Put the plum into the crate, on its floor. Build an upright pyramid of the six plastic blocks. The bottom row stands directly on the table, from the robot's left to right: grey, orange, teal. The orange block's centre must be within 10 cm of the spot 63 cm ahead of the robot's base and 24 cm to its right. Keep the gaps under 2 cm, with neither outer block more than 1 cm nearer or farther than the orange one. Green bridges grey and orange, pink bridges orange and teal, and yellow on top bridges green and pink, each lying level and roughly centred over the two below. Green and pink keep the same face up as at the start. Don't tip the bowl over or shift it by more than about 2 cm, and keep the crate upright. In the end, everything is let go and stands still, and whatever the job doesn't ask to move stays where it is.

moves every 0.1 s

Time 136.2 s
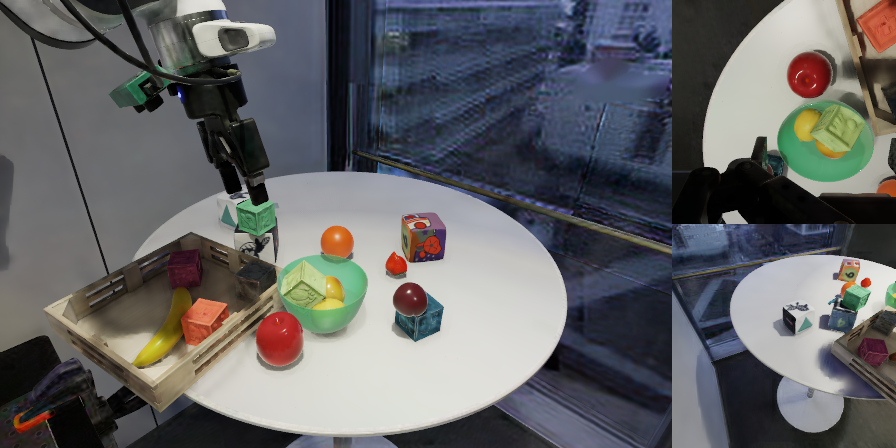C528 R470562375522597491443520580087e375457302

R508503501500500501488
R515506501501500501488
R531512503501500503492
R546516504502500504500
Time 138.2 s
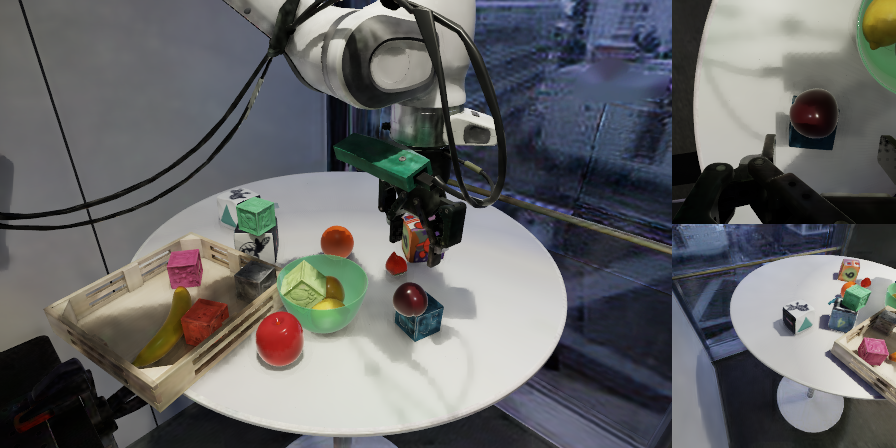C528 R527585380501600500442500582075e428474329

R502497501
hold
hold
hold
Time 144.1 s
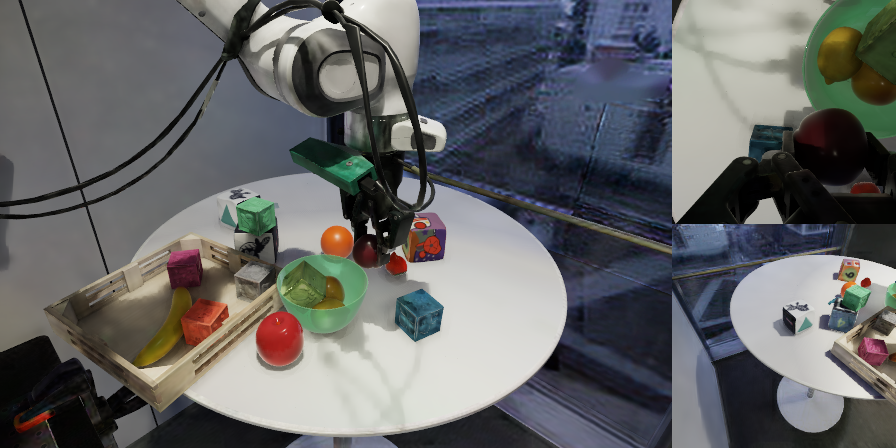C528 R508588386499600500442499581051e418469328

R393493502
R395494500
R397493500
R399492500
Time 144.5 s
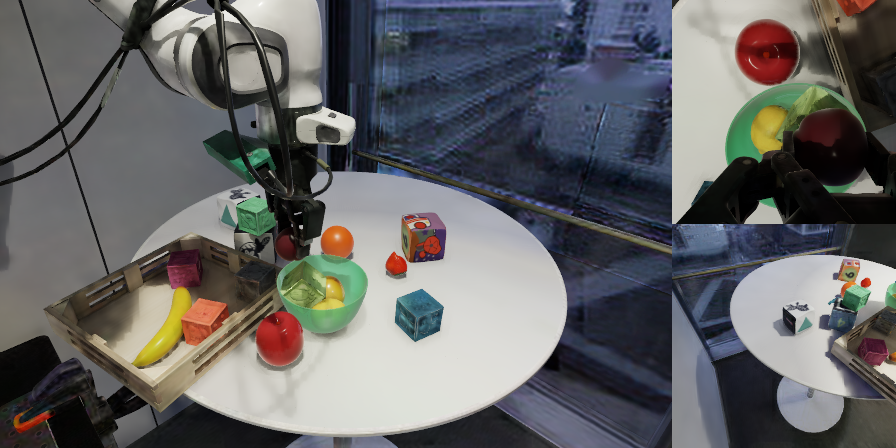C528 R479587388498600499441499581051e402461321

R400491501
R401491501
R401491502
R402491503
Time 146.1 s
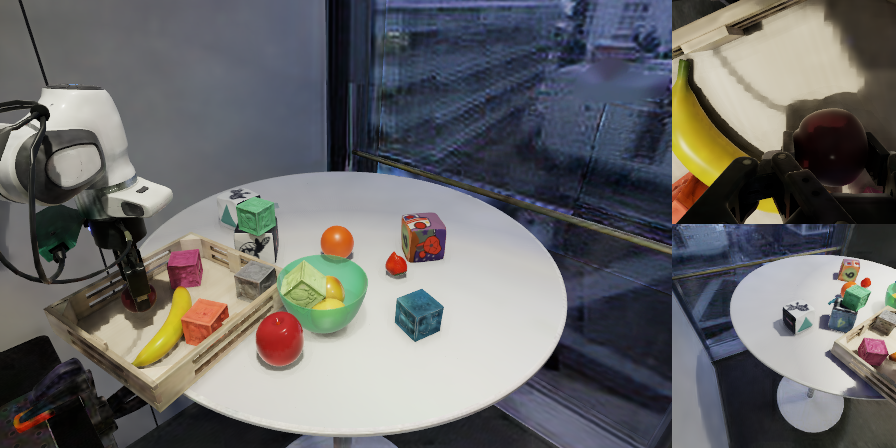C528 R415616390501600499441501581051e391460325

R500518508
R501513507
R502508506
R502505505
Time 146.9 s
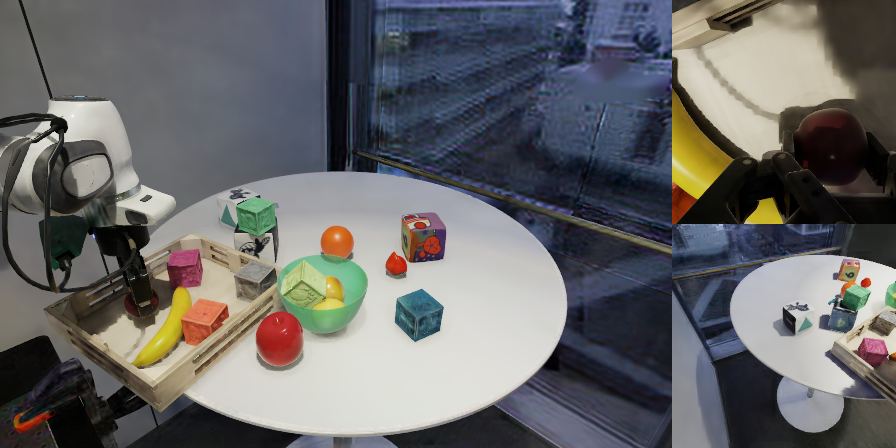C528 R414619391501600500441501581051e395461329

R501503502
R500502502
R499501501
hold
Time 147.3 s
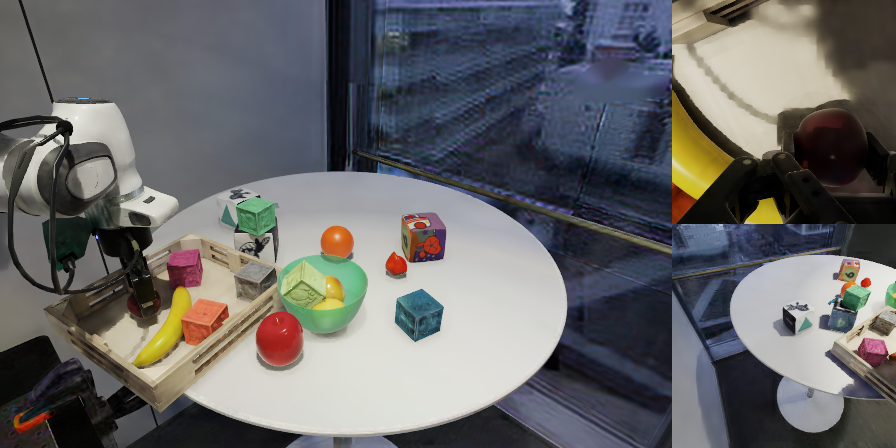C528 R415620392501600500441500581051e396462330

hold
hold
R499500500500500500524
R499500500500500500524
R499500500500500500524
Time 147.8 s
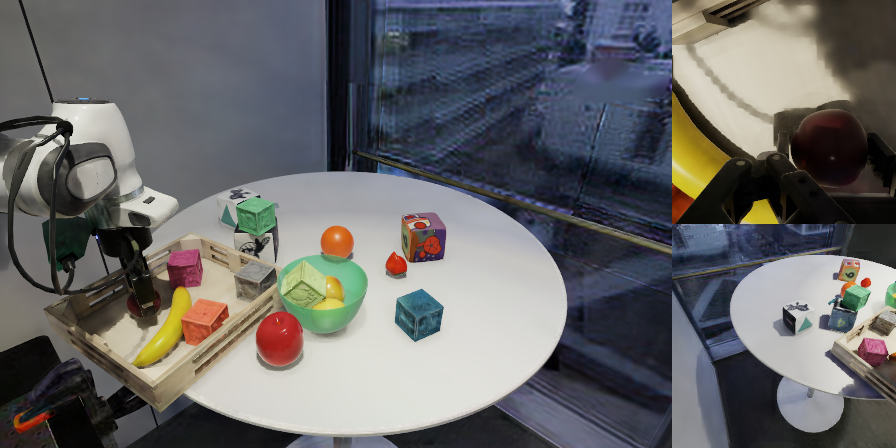C528 R415620392500600500441500581062e396462330

R499499500500500500518
R500499500500500500509
hold
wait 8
R500489499
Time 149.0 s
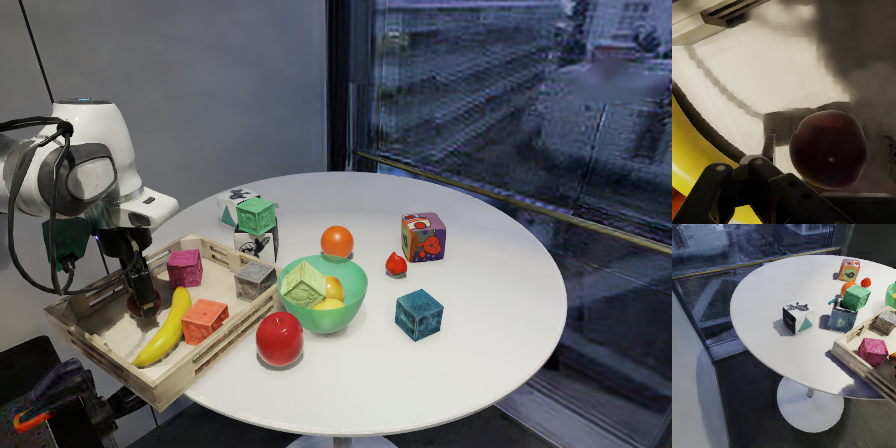C528 R415620392500600500442500581076e396461329

R500480499
R502461499
R505444496
R521428494499495499500
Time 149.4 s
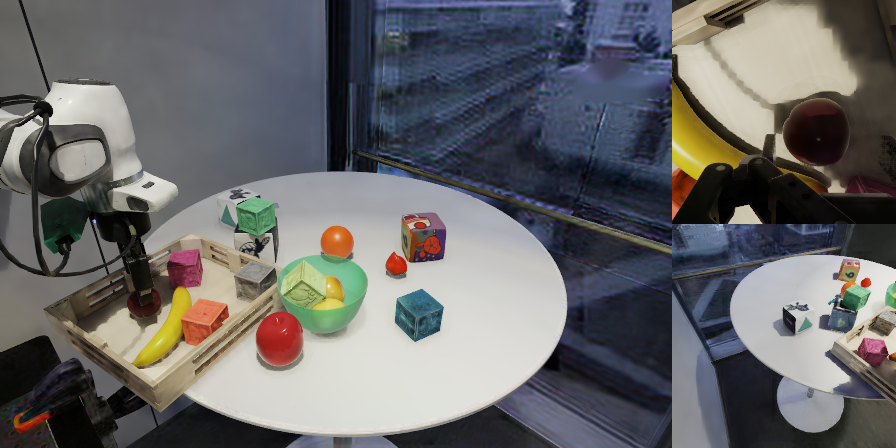C528 R415612393499600500443499582076e389459323

R535419492500492498500
R555430490500484498500
R571445488500477499500
R582469486499471501500
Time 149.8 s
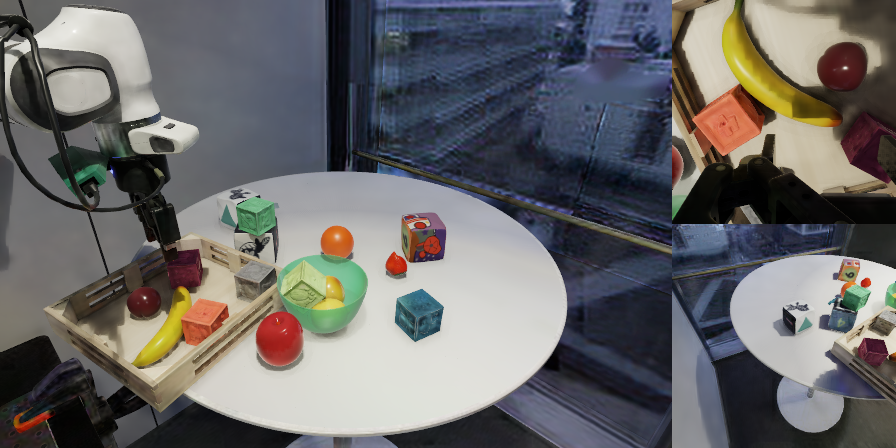C528 R431591392502600502432500573076e379457311

R590487487498467502500
R592502489498465502500
R593511493497463503500
R594517495497462503500
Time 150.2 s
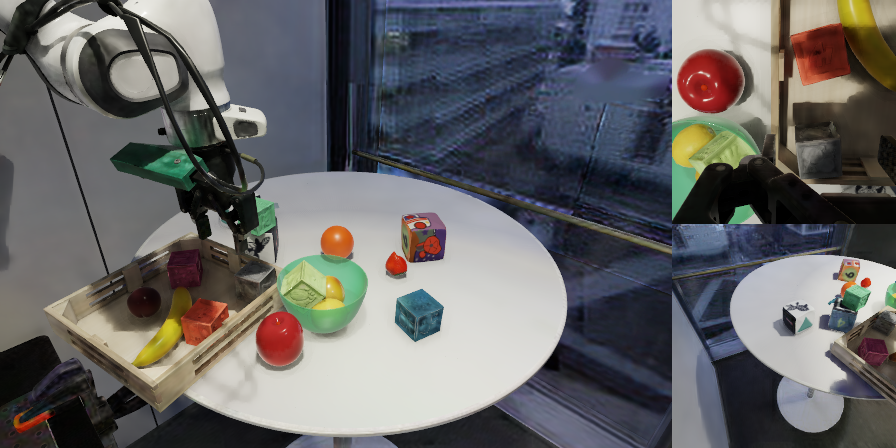C528 R458588389502600503412501548076e389458314

R595519497496461503500
R596519497497460502500
R597519497497460502500
R598519496497461502500
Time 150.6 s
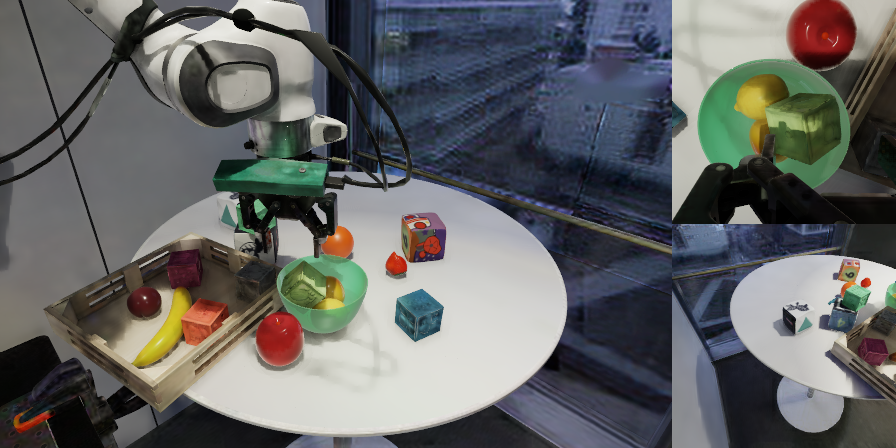C528 R485591387501600503401501512076e406462322

R599519496497461502500
R599519496497463501500
R599519497497464501500
R589518497497469501500
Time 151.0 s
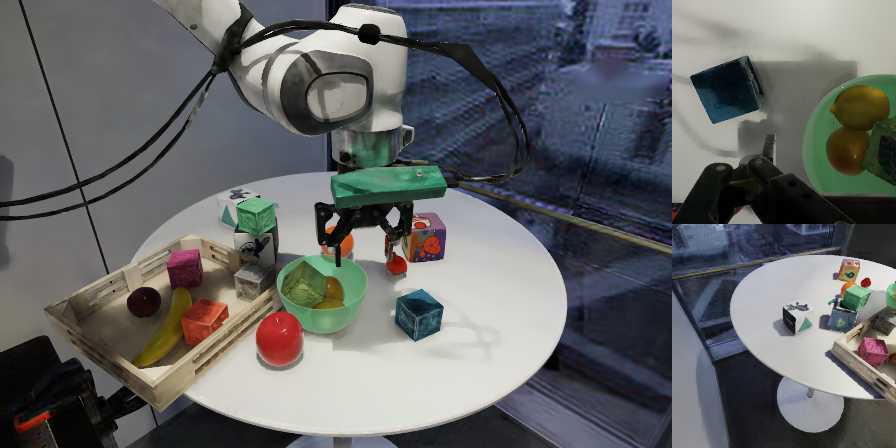C528 R513593385501600502403502478075e422471327

R579517498497473502500
R562516500497479502500
R549514502498483502500
R531511503498488501500
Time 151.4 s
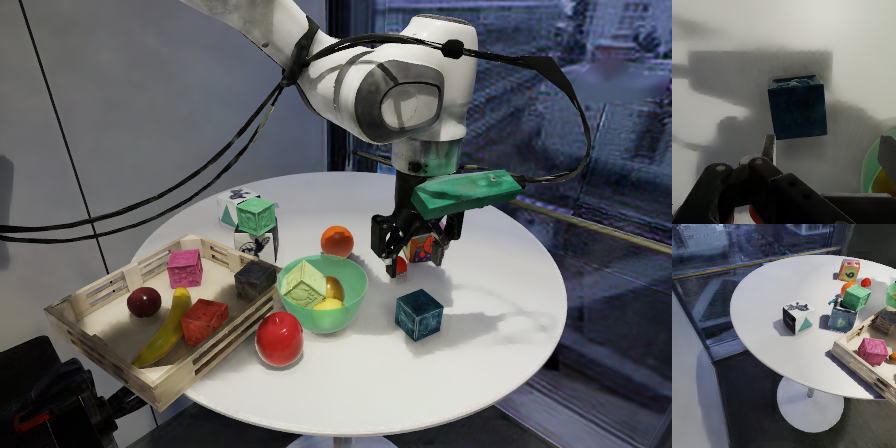C528 R530596384500600502408501460075e434480330

R518509503498492501500
R509507502498495501500
R504505501498496501500
R503505500498496501500
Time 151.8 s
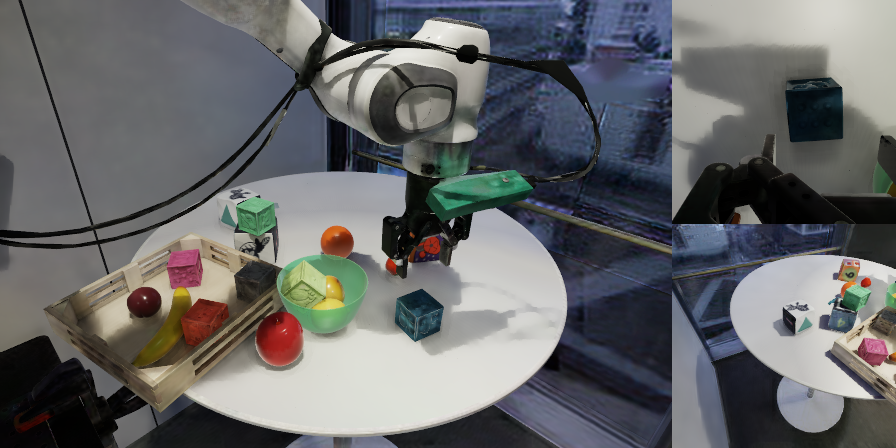C528 R533596386500600501409501458075e437483331

R502505499498496501500
R502505499498497501500
R502504499
R501503500
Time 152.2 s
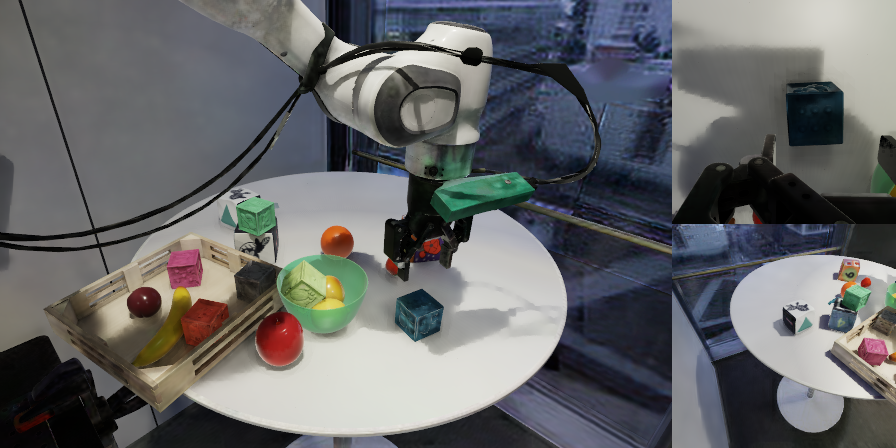C528 R533598385499600500411499455075e438484331

hold
hold
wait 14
R499512499500496500500
R498525499501492500500
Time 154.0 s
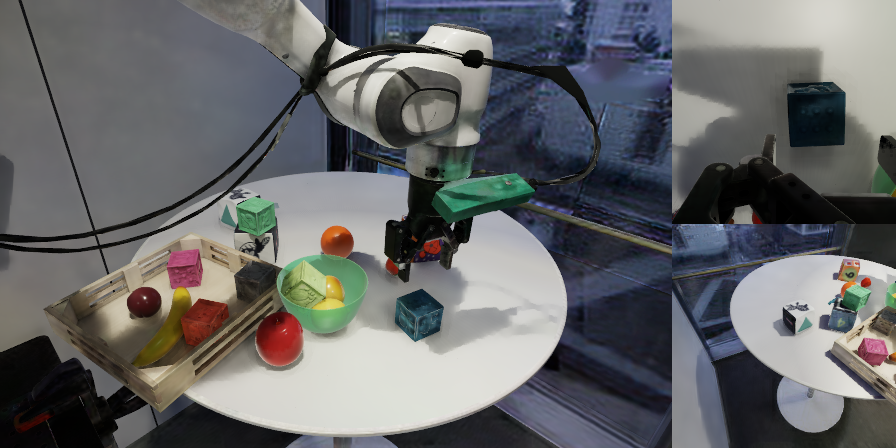C528 R533598385499600499411499454075e438485332

R498538500501492500500
R501548502501495499500
R504547503501497498500
R505542503502498498500
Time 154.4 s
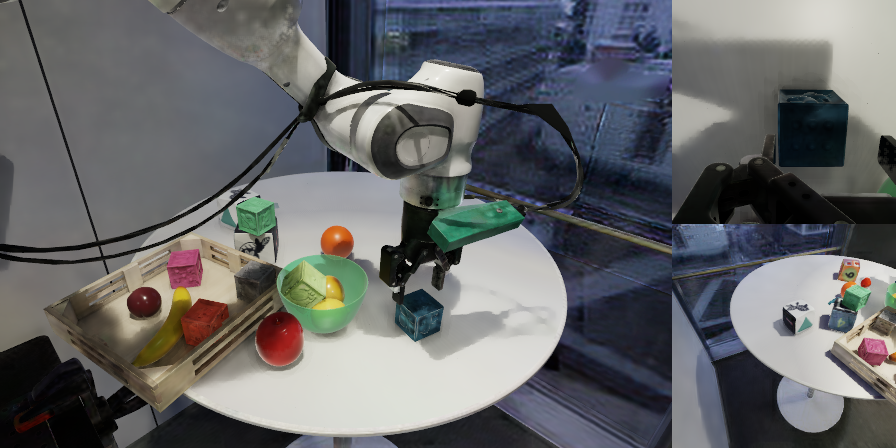C528 R532609384498600498413497450075e441488333

R506533504502498498500
R506525504502498498500
R507516504
R507510504
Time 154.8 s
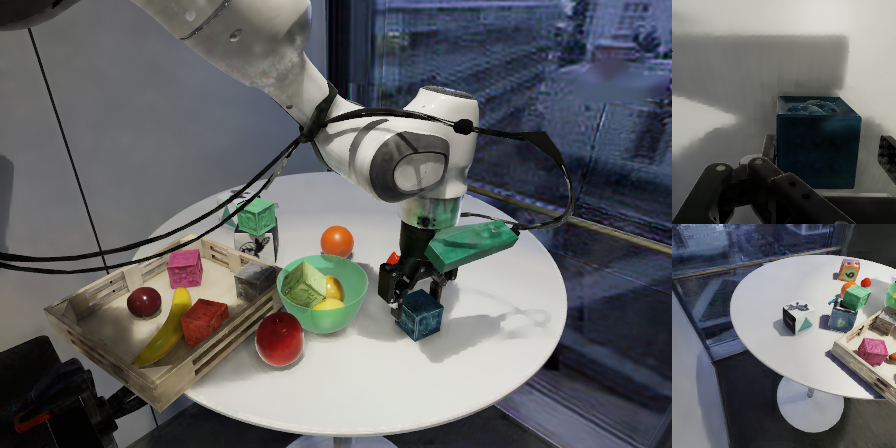C528 R531616384498600498414497449075e443491334

R507507504
R507505504
R507505504
R507505504
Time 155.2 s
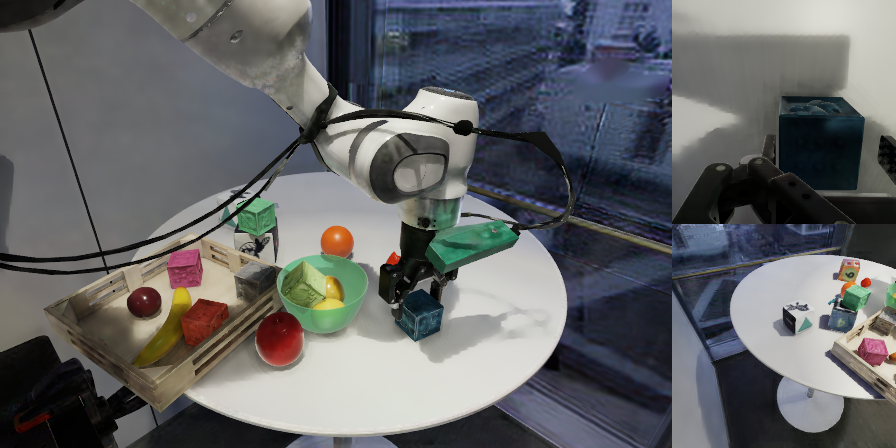C528 R532616385499600499414498449075e443491334

R505506503
R504505502
R503503501
R502501501
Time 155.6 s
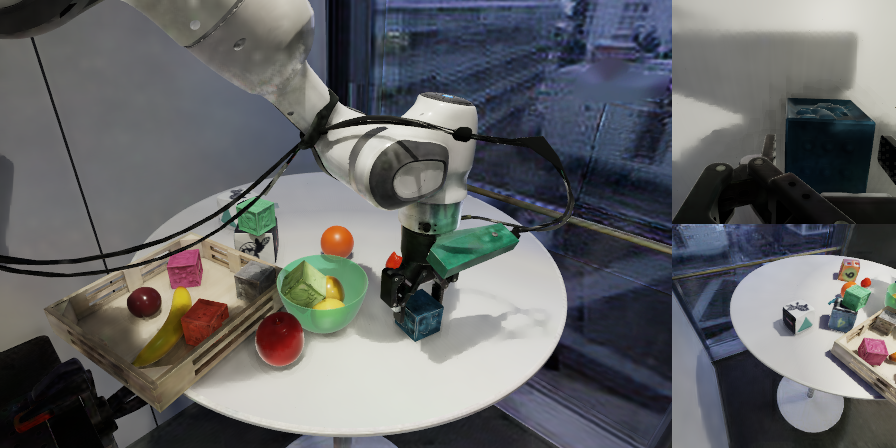C528 R533618385500600500414500448075e443492334

R502499501
R500498502
R499499502
hold
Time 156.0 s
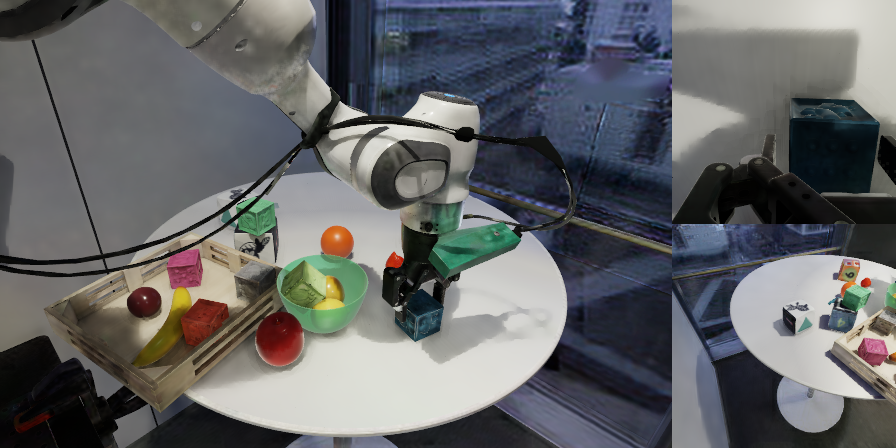C528 R533617385500600500414500448075e444492334

hold
hold
hold
hold
R499500499500501501460
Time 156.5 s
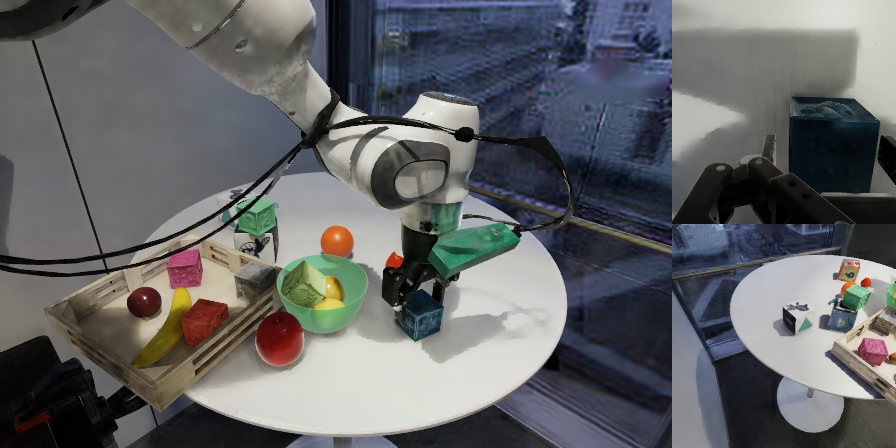C528 R533617386500600500414500448074e444492334

R499500499500501501460
R499500499500501501460
R499500500500501500460
R499499500500500500460
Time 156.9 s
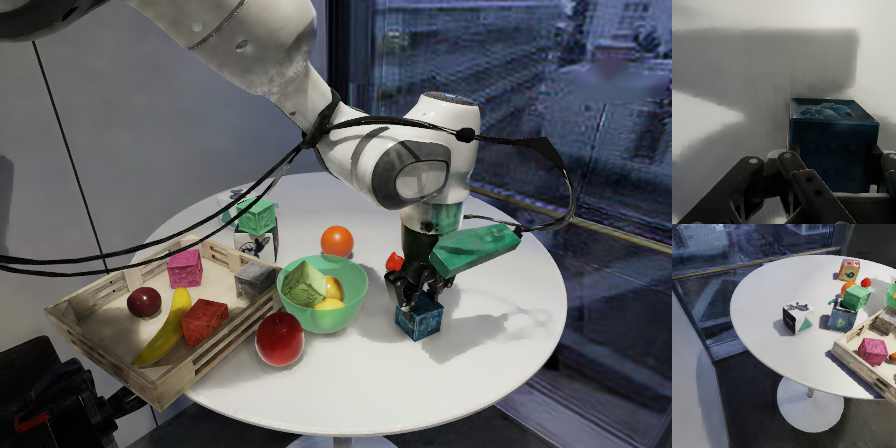C528 R533617385500600500414500448045e444492334

R499500500500500500460
R499500500500500500460
R499500500500500500460
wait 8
R499491500
R499483500
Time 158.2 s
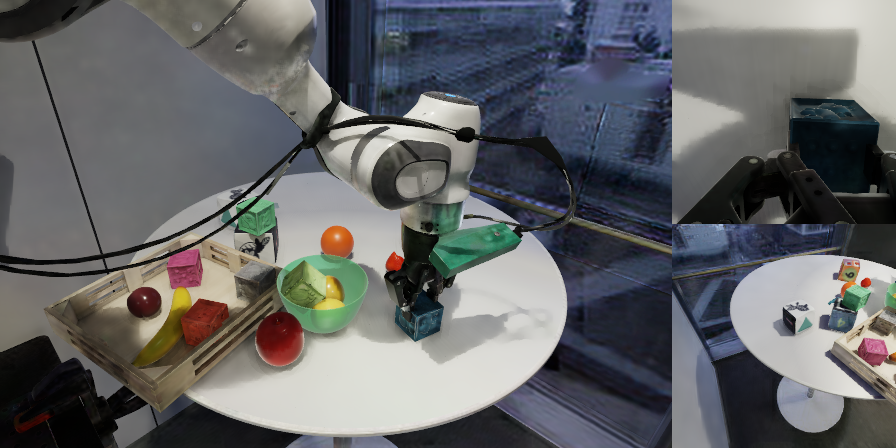C528 R533617385500600500414500448045e444492333

R502465497
R505448494
R521441478499488501490
R536442464500476501490
